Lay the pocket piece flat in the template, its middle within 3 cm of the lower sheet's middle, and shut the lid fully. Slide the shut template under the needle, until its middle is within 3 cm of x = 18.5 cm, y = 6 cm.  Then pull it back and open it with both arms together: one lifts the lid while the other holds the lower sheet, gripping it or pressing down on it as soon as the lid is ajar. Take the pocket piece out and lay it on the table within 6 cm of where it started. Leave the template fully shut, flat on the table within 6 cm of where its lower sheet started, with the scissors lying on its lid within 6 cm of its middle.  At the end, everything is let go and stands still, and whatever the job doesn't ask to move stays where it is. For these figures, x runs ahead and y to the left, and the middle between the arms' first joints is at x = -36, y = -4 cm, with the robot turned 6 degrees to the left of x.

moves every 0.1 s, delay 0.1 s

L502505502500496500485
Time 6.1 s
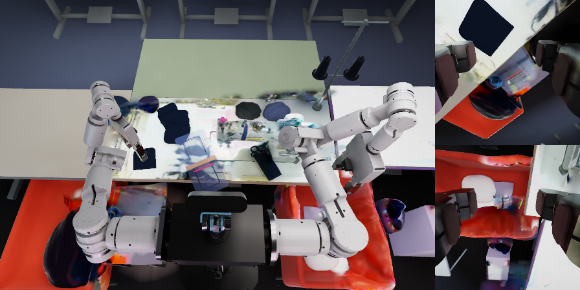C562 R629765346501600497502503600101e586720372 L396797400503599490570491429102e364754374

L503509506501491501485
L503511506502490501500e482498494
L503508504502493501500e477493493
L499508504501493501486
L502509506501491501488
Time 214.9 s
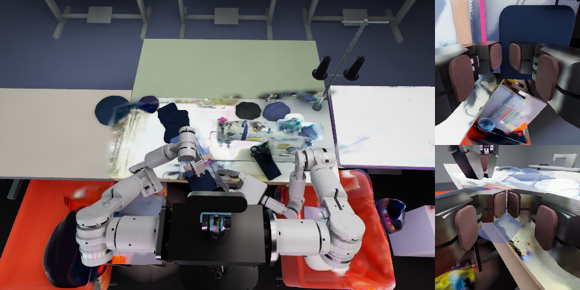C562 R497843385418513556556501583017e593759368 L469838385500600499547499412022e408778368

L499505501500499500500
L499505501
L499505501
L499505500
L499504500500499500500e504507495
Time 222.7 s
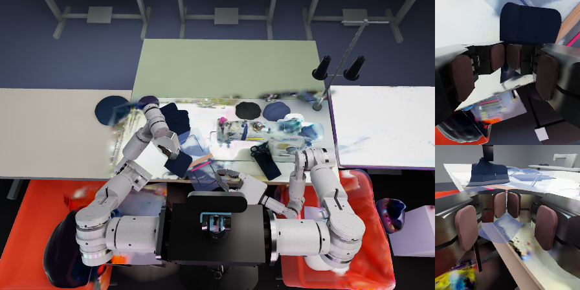C562 R497843385418513556556501583017e593759368 L431830408501600500590499457016e389777369

L486500503500495500500
L490500502500497500500
L490500501500497500500
L488500501500496500500
L486501501500495500500
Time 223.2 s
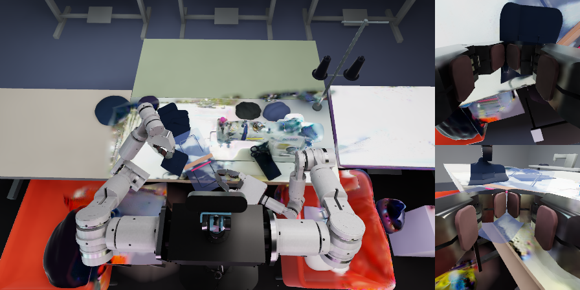C562 R497843385418513556556501583017e593759368 L425830409501600500593499464016e386777368

L486501502500495500500
L485501501500495500500
L485501501500495500500
L488501501500497500500
L489501501500497500500
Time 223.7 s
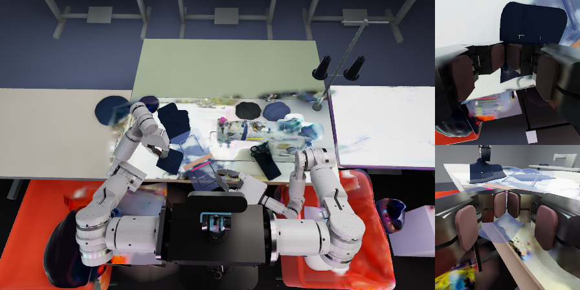C562 R497843385418513556556501583017e593759368 L418830410501600500596499472016e382778367

L487501501500497500500
L485501501500497500500
L486501501500497500500
L486501501500497500500
L486501501500497500500
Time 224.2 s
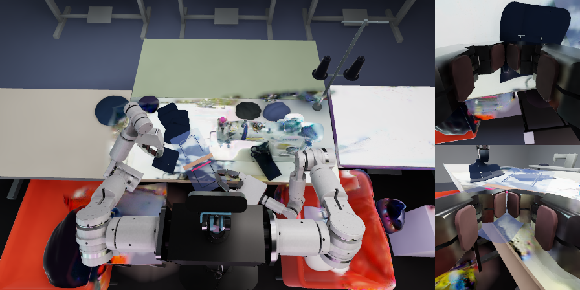C562 R497843385418513556556501583017e593759368 L411831411501600500598499478016e378779366

L489501500500497501500
L488502500
L487502501500498500500
L486502501
L486501500500498500500
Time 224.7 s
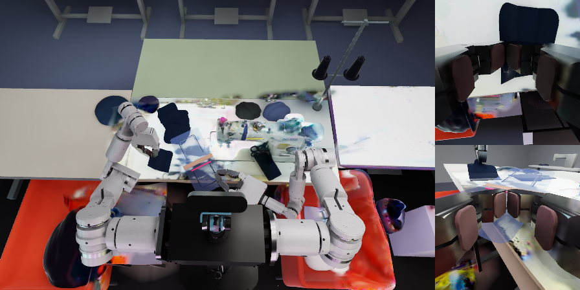C562 R497843385418513556556501583017e593759368 L404832412500600499598500482016e374779365

L485501500500497500500
L486502501
L488502500500498500500
L488502500
L487502500500498500500
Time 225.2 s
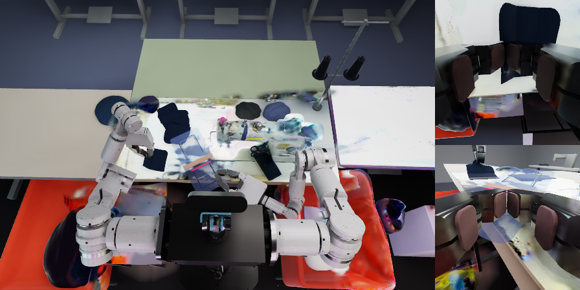C562 R497843385418513556556501583017e593759368 L397832412500600500599500486016e369780363

L486502500500497500500
L486503501
L485503501500498500500
L486503500500497500500e499504496
L487504500e500505496
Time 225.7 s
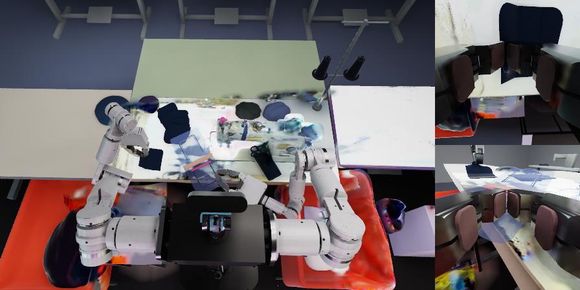C562 R497843385418513556556501583017e593759368 L389834413500600500600500491016e365780361

L488506500
L487507500
L487507500
L491505500
L491505500
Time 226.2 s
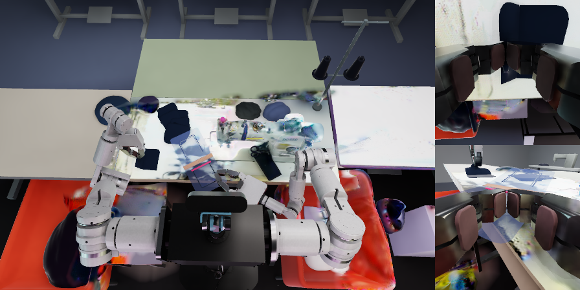C562 R497843385418513556556501583017e593759368 L384837413501600500600499491016e362782358

L489507500
L488508500e500505495
L489508500e501505495
L489508500
L488508500
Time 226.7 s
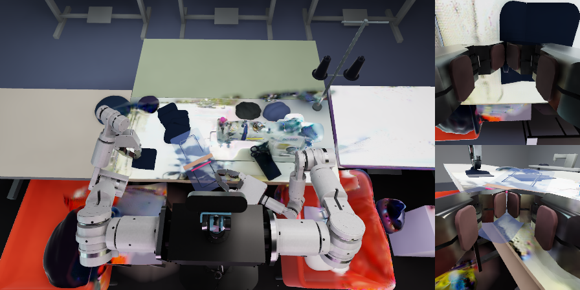C562 R497843385418513556556501583017e593759368 L378841414500600500600500491016e360783356

L490508500
L496501499500500500518
L502493499500500500518
L509482500500500500519e514495512
L514472500500500500517e519492518
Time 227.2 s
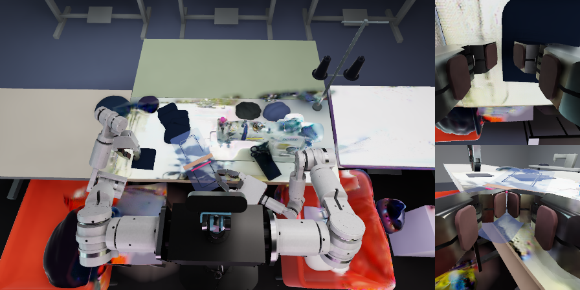C562 R497843385418513556556501583017e593759368 L377840413500600499600500491046e360783356

L518469501500500500517
L517469501500500500517
L509482502
L502495502
hold
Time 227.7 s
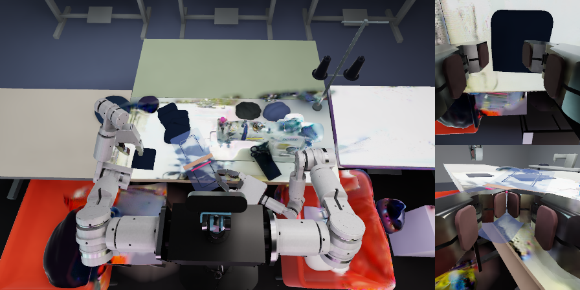C562 R497843385418513556556501583017e593759368 L382828414500600500600499492062e367778363

hold
hold
L500500500500500500505
hold
hold
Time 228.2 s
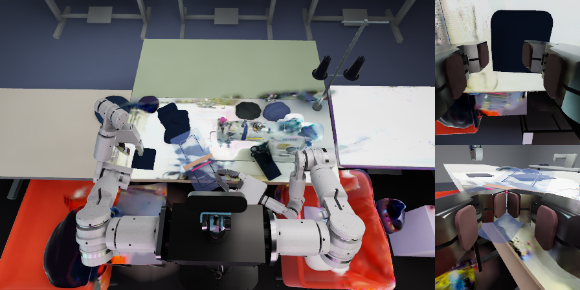C562 R497843385418513556556501583017e593759368 L382828414501600500600499492063e367778363

hold
hold
L501500500500500500505
hold
hold
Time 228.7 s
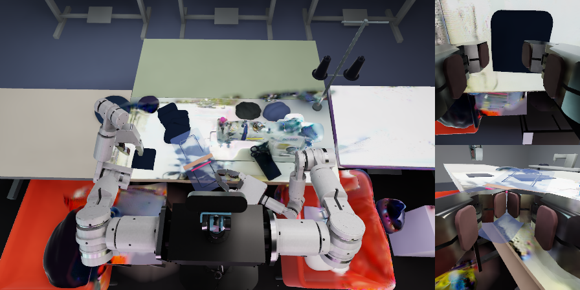C562 R497843385418513556556501583017e593759368 L382828414501600500600499492064e367778363

hold
hold
hold
L500500500500500500505
hold
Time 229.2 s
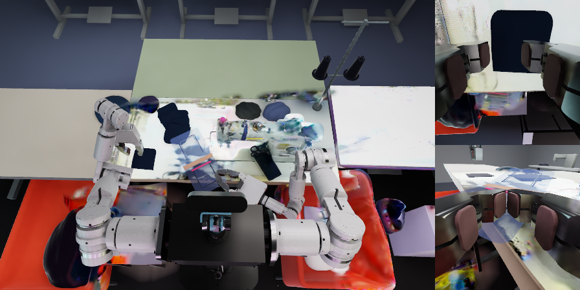C562 R497843385418513556556501583017e593759368 L382828414501600500600499492064e367778363

hold
hold
hold
hold
hold
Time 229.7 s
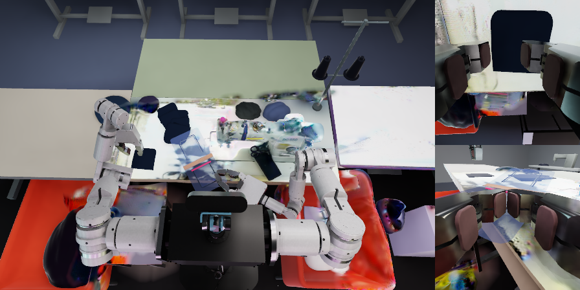C562 R497843385418513556556501583017e593759368 L382828414501600500600499492061e367778363

hold
hold
hold
hold
hold
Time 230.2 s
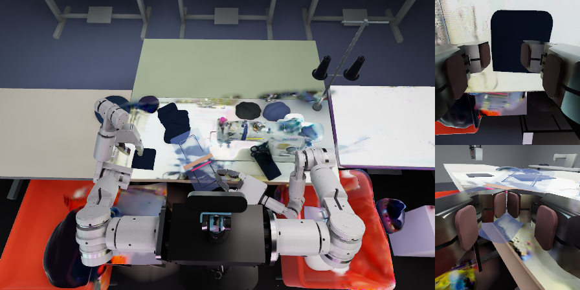C562 R497843385418513556556501583017e593759368 L382828414501600500600499492058e367778363

L500500500500500500505
hold
hold
hold
hold
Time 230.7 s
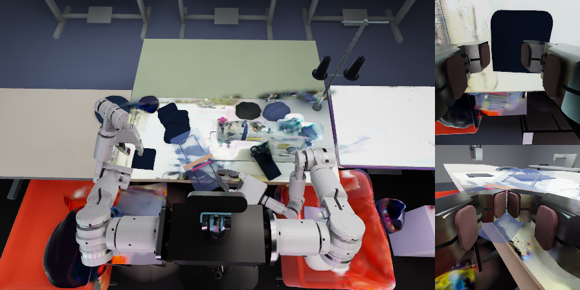C562 R497843385418513556556501583017e593759368 L382828414501600500600499492058e367778363

L500500500500500500505
hold
hold
hold
hold
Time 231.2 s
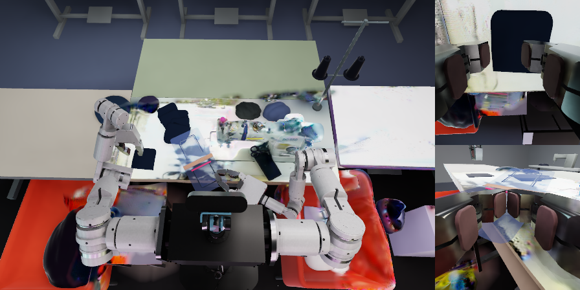C562 R497843385418513556556501583017e593759368 L382828414501600500600499492058e367778363

hold
L500500500500500500506
hold
hold
hold
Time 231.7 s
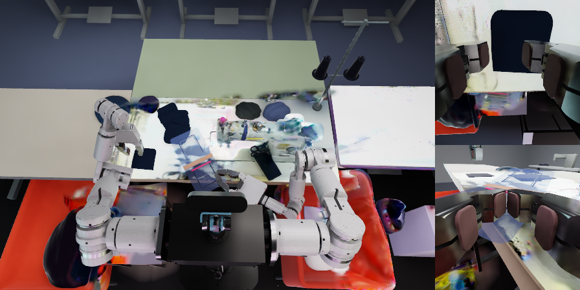C562 R497843385418513556556501583017e593759368 L382828414501600500600499492060e367778363

hold
hold
hold
hold
hold
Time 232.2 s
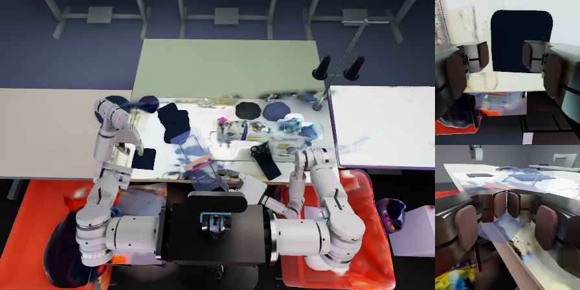C562 R497843385418513556556501583017e593759368 L382828414501600500600499492063e367778363

hold
hold
hold
hold
hold
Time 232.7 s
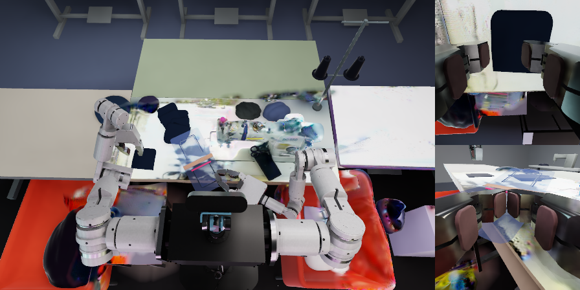C562 R497843385418513556556501583017e593759368 L382828414500600500600499492064e367778363

hold
hold
hold
hold
hold
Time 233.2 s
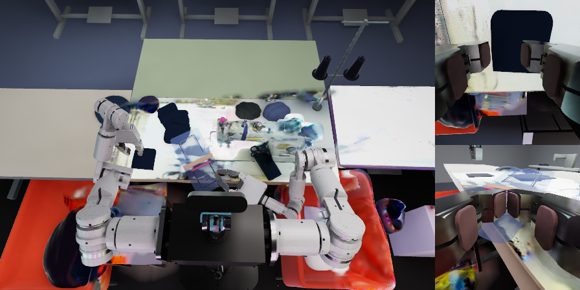C562 R497843385418513556556501583017e593759368 L382828414500600500600499492062e367778363

hold
hold
hold
hold
hold
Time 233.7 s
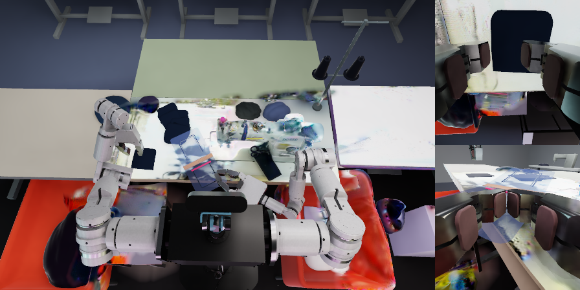C562 R497843385418513556556501583017e593759368 L382828414500600500600499492058e367778363

hold
hold
hold
hold
hold
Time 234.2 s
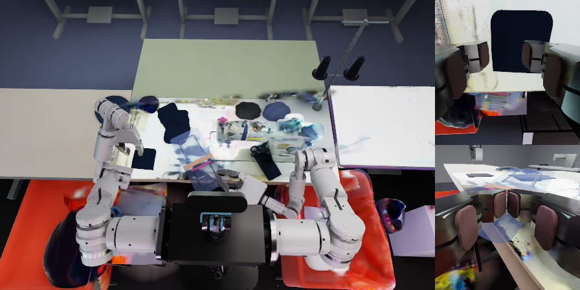C562 R497843385418513556556501583017e593759368 L382828414500600500600499492060e367778363

hold
L500500500500500500505
hold
hold
hold
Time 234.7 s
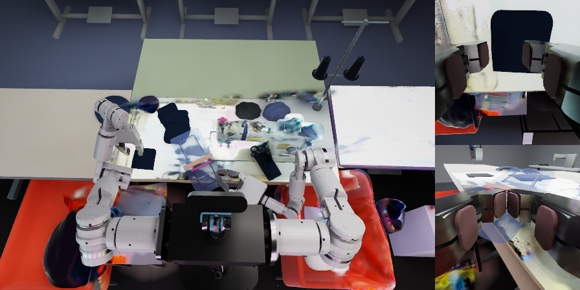C562 R497843385418513556556501583017e593759368 L382828414500600500600500492061e367778363

hold
hold
L500500500500500500505
L506501501501501496500
L512502502502502492500
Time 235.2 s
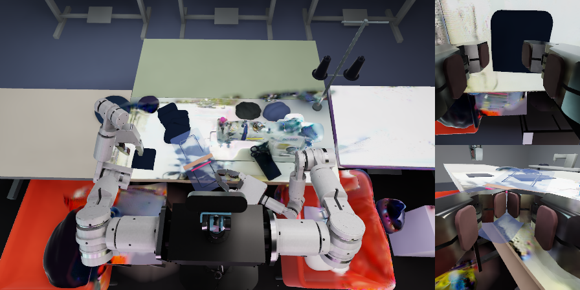C562 R497843385418513556556501583017e593759368 L383828413502600499600498491063e367779362

L512502502502502491500
L513502502502501491500
L507501501501500495500
L507502501500501495500
L512502502501502492500
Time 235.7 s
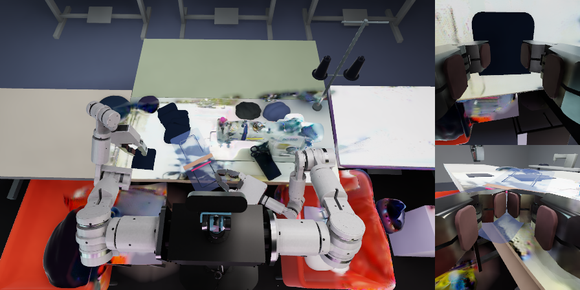C562 R497843385418513556556501583017e593759368 L390829414516599501598484487063e366781360

L512502502502502492500
L512502503502501492500
L507501501501500495500
L507501501501501495500
L512502502501502492500e508506498
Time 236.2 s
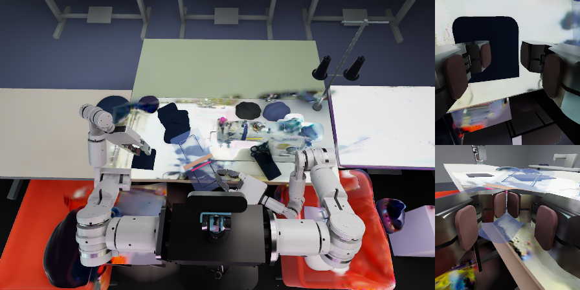C562 R497843385418513556556501583017e593759368 L396830415529596503595471484058e366784357

L513502502501502491500e509507497
L515502503501501491500
L508502502501500495500
L507502501501501495500
L512502502501502492500
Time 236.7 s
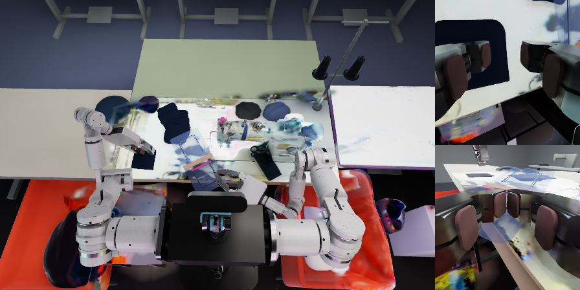C562 R497843385418513556556501583017e593759368 L401831416542591504589459481058e368787355

R500501500 L513502502501502491500
L512502502502502491500
L507501501501500495500e507505498
L508502500500500495495e508504499
L513501502502502492500
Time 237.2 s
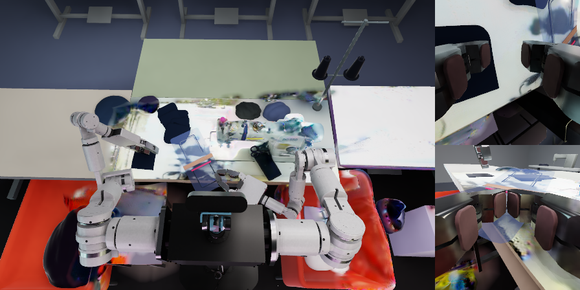C562 R497843385418512556556501583017e593759368 L407832416554584503582448479050e369789353

L512502502502502491500
L513503502501501491500
L508502501500501495500
L508502501501501495500
L512501502502501492500
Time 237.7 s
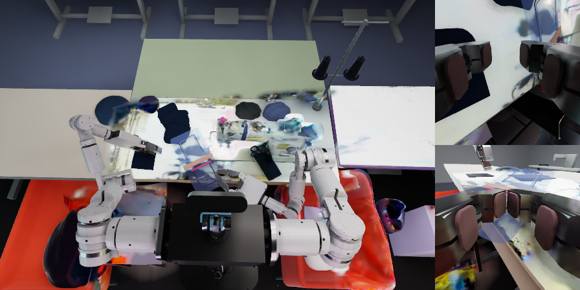C562 R497843385418512556556501583017e593759368 L413832418566575504574437474053e370791351

L512502502501501491500
L513503502501502491500
L508502501501501495500
L507501501500501495500
L512502502501502492500
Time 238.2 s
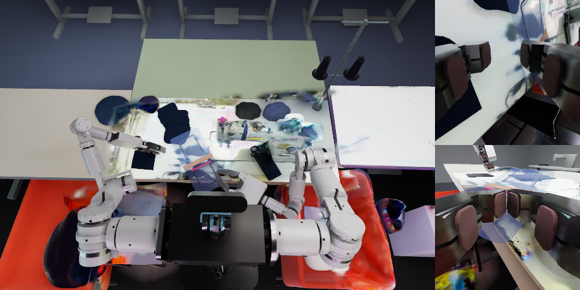C562 R497843385418512556556501583017e593759368 L420833418576565503563428472056e370793349

L513502502501501492500
L513502502501501491500
L507502501501501495500
L507504501500501498500
L510506503501501498500
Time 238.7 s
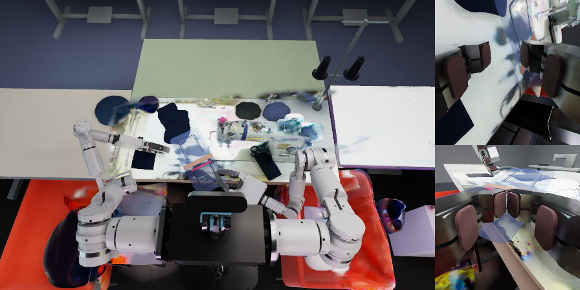C562 R497843385418512556556501583017e593759368 L425835419583556502554421469057e371794348

L512506503501500497500
L512506503500500497500
L509505501
L509503503
L512502504
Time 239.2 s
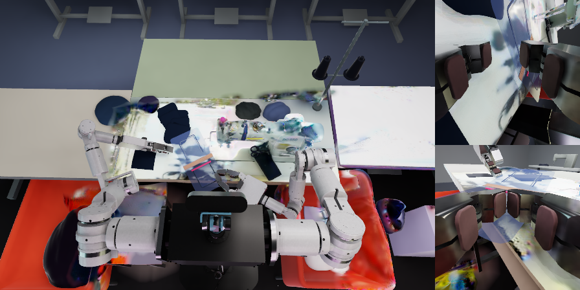C562 R497843385418512556556501583017e593759368 L431837420585552502550419469057e373795348

L513502504
L510502503
L511501503
L513500504
L514500504
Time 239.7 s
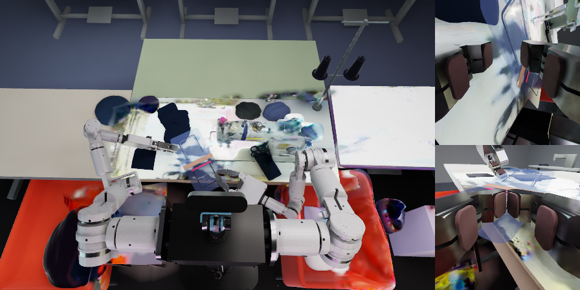C562 R497843385418512556556501583017e593759368 L437837422585553502550420468055e377796348

L510500502
L506494499504502498500
L505489497507503497500
L505489496508503496500
L504490497506503497500
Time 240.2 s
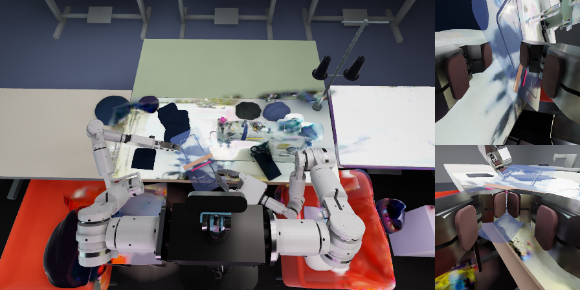C562 R497843385418512556556501583017e593759368 L441834422587549503546421460055e379797347

L503491497506503498500
L504489496509503497500
L504487496510503496500
L503492496507502497500
L503492496507502498500
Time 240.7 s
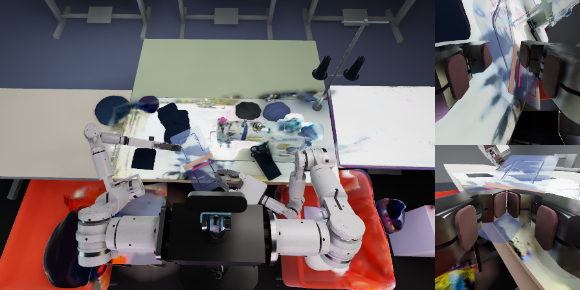C562 R497843385418512556556501583017e593759368 L443829420590543505539425447055e379799344

L505489495509503498500
L505488495510503497500
L503492497507502498500
L504493496507502498500
L506491494510503497500
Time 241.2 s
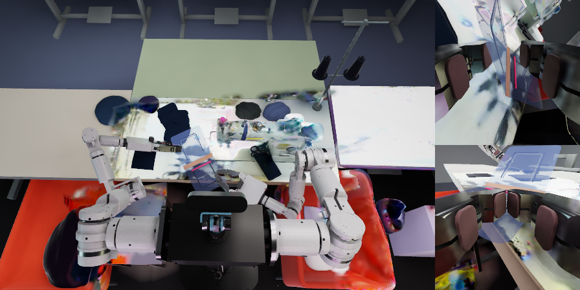C562 R497843385418512556556501583017e593759368 L445824418592538507532433433055e381801341

L506490494510503497500
L504493496507501498500
L504493495507501499500
L506491493510503498500
L507491493511503498500
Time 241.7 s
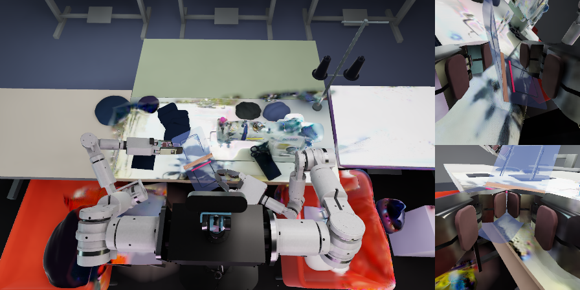C562 R497843385418512556556501583017e593759368 L448819415594532509526444421055e383804338

L505494495507501499500
L505494494507502498500
L506492492510503498500
L507492492510502498500
L505494494507501498500
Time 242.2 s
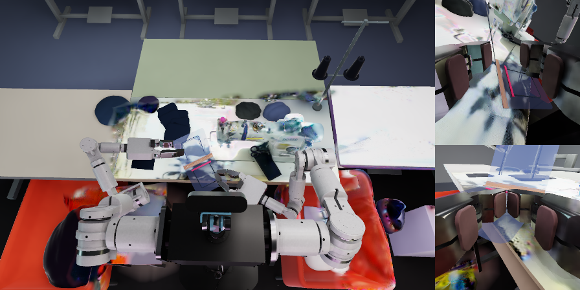C562 R497843385418512556556501583017e593759368 L451815411596526510520458412055e385806334

L504495494507502499500
L506494492510502499500
L507493490511502498500
L505496493507501498500
L505497493507501499500
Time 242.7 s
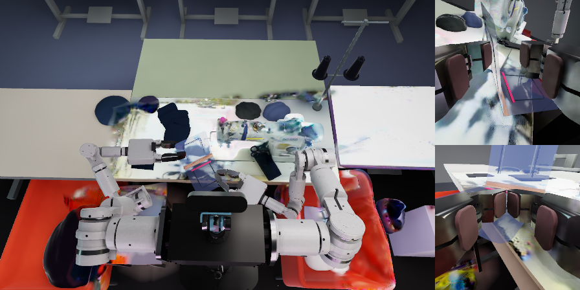C562 R497843385418512556556501583017e593759368 L454812407597521510516471406055e388809330

L506496491511502499500e512503494
L507496490512502498500e514504494
L505497494506501499500
L505498493506501499500
L506497490510501499500
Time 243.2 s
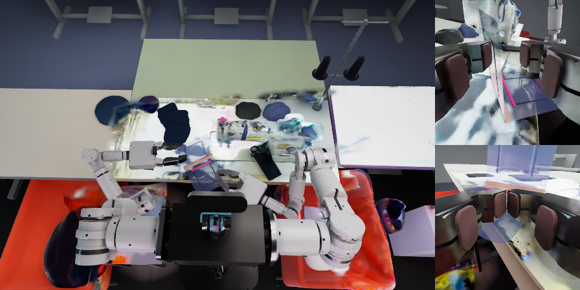C562 R497843385418512556556501583017e593759368 L456810403598517511513488402055e393810326

L507497489511501499500
L505498493507501499500
R502498499 L504500492506501499500
R504496498 L506500489510501500500
R504495498 L507500488511501500500
